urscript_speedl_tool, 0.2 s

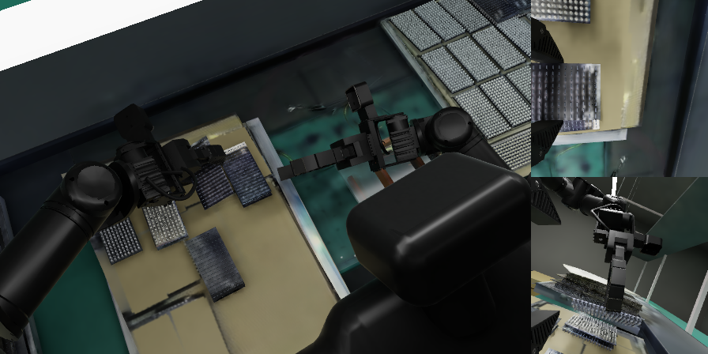R 29 819 399, -93 -8 -35, -21 92 33, 96. L -124 866 432, 24 89 39, 85 -39 36, 68. Camera 1000, 0 90 43, 100 0 0

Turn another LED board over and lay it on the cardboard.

speedl(in_tool([0.000, 0.000, 0.000, 0.00, 0.00, 0.00]), a=5) # right
rq_move(28) # right
speedl(in_tool([-0.030, 0.056, -0.044, -0.92, 0.19, 0.01]), a=5) # left
rq_move(125) # left
